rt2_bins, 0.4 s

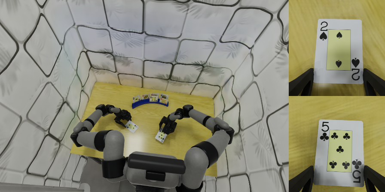R 309 -82 61, -43 25 -87, 36 93 9, 62. L 353 188 13, -31 -56 -77, -87 49 0, 62. Camera -83 43 1210, 49 3 -87, 11 -99 3

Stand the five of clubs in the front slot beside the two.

0 153 151 149 124 80 158 95 128 128 128 128 128 128 90
